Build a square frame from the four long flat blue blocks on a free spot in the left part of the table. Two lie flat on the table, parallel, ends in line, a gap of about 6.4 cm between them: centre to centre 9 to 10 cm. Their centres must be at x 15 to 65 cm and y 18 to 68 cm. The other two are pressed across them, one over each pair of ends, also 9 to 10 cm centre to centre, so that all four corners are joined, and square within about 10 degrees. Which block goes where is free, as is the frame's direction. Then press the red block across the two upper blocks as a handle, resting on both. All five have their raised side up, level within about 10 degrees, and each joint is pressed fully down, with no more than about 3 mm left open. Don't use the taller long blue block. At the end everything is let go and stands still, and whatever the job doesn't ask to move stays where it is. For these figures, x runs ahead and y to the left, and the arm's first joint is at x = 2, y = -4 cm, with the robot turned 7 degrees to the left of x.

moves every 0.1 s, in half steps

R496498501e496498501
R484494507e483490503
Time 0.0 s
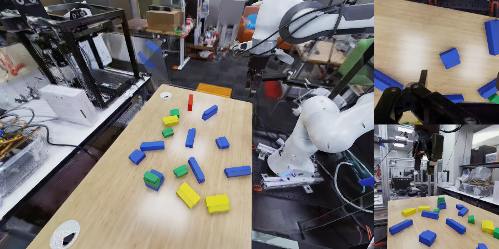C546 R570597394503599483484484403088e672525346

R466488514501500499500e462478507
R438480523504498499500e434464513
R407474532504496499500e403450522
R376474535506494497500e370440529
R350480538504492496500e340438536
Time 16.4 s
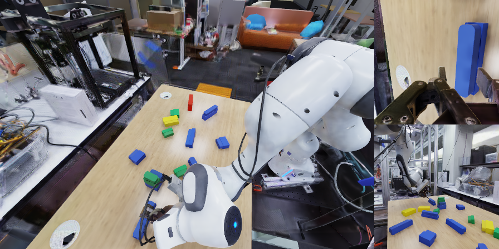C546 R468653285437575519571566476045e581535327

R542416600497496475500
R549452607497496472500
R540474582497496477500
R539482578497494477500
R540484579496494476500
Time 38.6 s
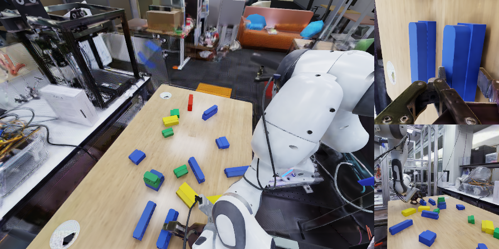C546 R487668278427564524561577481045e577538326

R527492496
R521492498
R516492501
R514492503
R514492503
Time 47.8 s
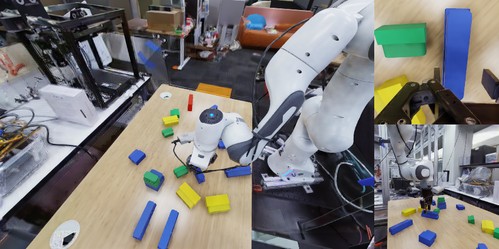C546 R519664335501600501591499542058e601518351

R487542502
R487540502
R487538499
R487538499
R487536499
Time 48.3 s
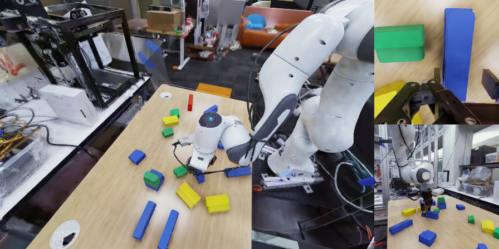C546 R519669336501600501591499542058e597520353

R487530499
R487524499
R484518499
R484516499
R487514499
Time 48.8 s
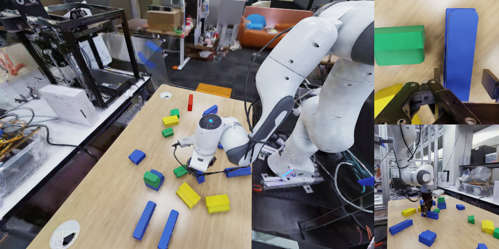C546 R518671336500600501591500541058e595521353

R490512499
R490506499
R493502499
R496498499
hold
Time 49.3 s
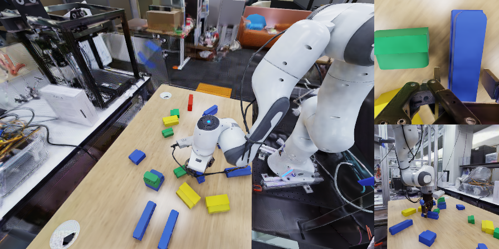C546 R517673335500600500591500541058e592522354

hold
R504498501
R503498503
R503498503
R503498503
R503498503
R503498503
R503498503
R503498503
R503498503
R503498503
R503498503
R503498503
R504498501
R504498501
R504498501500498500460
R504498501500498500460
R504498501500498500460
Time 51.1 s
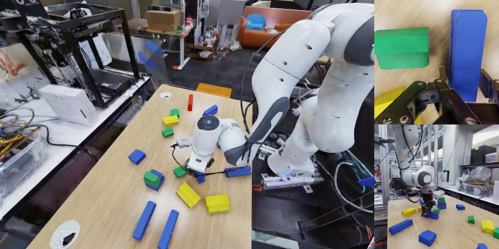C546 R517673335500600500591500541041e592522354

R501498501500498500460
R501498501500498500464
R500498500500498500468
R500498500500498500468
R500500500499498499468
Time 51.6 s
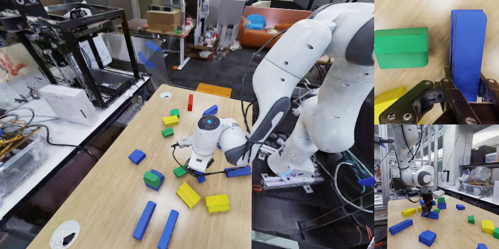C546 R517672335500600500591500542032e593522354

hold
hold
hold
R500500494
R500452494
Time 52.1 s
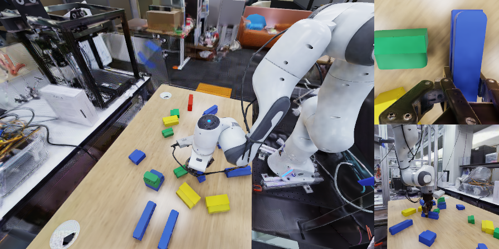C546 R517672336500600500591500542032e594521354

R499406496
R484370479501494501490
R471352463503488503490
R459386439503480503490
R451428424500474503490
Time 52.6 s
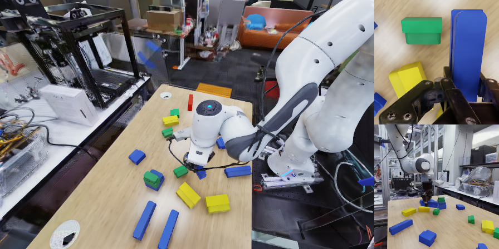C546 R514652330500600501588500548032e606517349

R446468416499472501490
R456494434496478499490
R449506432497478497490
R440512430497476497490
R430514417497472497490
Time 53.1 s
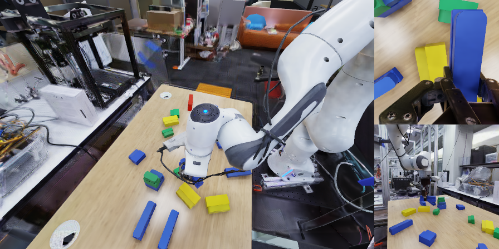C546 R508648318499600501579500561032e604518348

R440516430497478497490
R439516425497478497490
R436516423499476499490
R430514414499472499490
R440516427499478499490
